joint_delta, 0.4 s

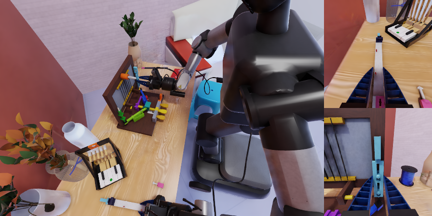R joints -41 -34 83 -80 58 74 35, 522 -153 161, 100 -2 0, -2 -100 0, 26. L joints 23 56 -16 -79 49 -19 84, 305 511 40, 86 6 -50, 7 -100 0, 24. Camera 220 458 796, 13 -55 -83, -97 -22 -1

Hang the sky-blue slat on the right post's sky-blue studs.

R502501502504502499503496 L500500500500500500500499
